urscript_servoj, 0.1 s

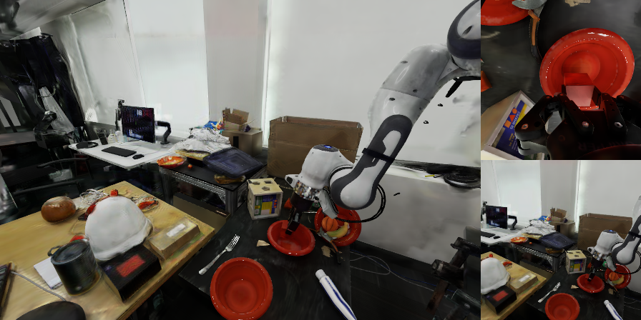R joints -21 58 14 -110 -44 175 0, 603 17 71, 18 10 -98, -48 88 0, 48. Camera 323 524 565, 70 -62 -36, -66 -75 1
servoj([-0.3603, 1.0055, 0.2511, -1.9135, -0.7673, 3.0517, -0.0059])
rq_move(115)

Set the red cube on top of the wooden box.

servoj([-0.4500, 0.8404, 0.3407, -2.0560, -0.7548, 2.9640, -0.0289])
rq_move(231)
